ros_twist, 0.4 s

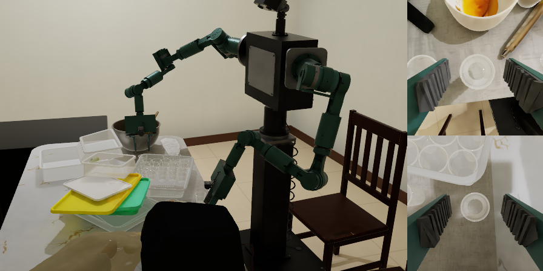R 489 -336 77, 7 44 -90, 98 -18 -1, 58. L 371 272 60, 42 -12 -90, -27 -96 0, 60. Camera 902 1676 888, -32 -88 -34, -94 34 0

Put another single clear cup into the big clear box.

right_twist: {linear: {x: 0.000, y: 0.000, z: 0.000}, angular: {x: 0.00, y: 0.00, z: 0.00}}
right_gripper: {position: 0.058}
left_twist: {linear: {x: 0.000, y: 0.003, z: -0.038}, angular: {x: 0.00, y: 0.00, z: 0.00}}
left_gripper: {position: 0.060}
